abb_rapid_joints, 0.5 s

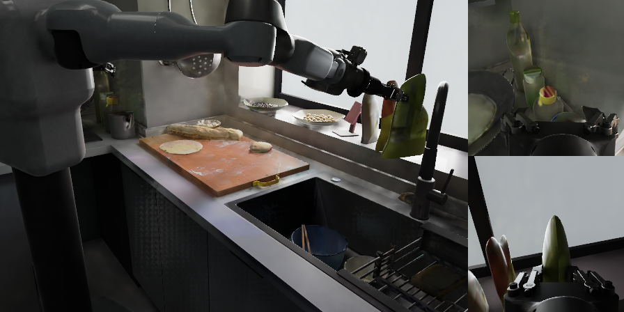R joints 35 17 -83 71 109 0 30, 697 -704 312, 79 -51 -34, -55 -83 -5, 37. L joints -7 -15 41 -109 -117 14 -73, 570 472 284, 66 46 -59, 57 -82 0, 87. Camera -490 -921 553, 77 53 -35, 56 -83 0
T_ROB_R: MoveAbsJ [35.2,16.9,-82.5,71.5,109.3,0.0,30.2], vmax, fine, tool0;
T_ROB_R: g_MoveTo 36.7;
T_ROB_L: MoveAbsJ [-7.5,-15.1,41.4,-109.3,-116.8,13.6,-73.0], vmax, fine, tool0;
T_ROB_L: g_MoveTo 87.4;

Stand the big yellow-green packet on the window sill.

T_ROB_R: MoveAbsJ [27.8,35.9,-81.3,40.5,114.9,-2.4,18.1], vmax, fine, tool0;
T_ROB_R: g_MoveTo 0.0;
T_ROB_L: g_MoveTo 87.5;
